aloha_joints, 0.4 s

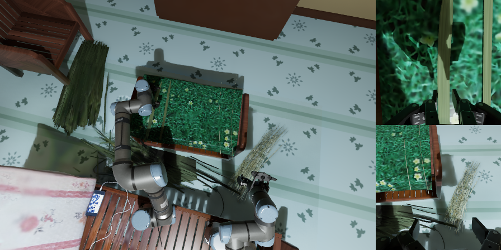R joints -72 -54 -112 -78 83 16, 372 -293 625, 46 1 -89, 1 -100 -1, 88. L joints -67 -121 -65 -84 90 18, 705 391 431, 0 0 -100, 8 -100 0, 30. Camera 238 12 1696, 30 8 -95, 24 -97 0
[-1.175, -2.107, -1.139, -1.467, 1.571, 0.314, 0.34, -1.250, -0.937, -1.947, -1.367, 1.441, 0.283, 1.00]

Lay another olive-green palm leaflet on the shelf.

[-1.175, -2.109, -1.161, -1.442, 1.571, 0.297, 0.51, -1.250, -0.937, -1.947, -1.367, 1.441, 0.283, 1.00]
